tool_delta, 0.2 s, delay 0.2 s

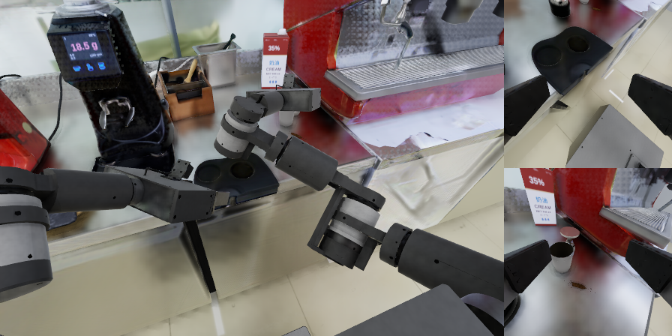R 127 318 620, 46 34 82, 89 -21 -40, 86. L -96 366 311, 44 69 58, 87 -16 -47, 86. Base. Head -20 44. Camera 468, 0 69 72, 100 0 0

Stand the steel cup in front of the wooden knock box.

R500500500 L500500500 B519502501 E501499
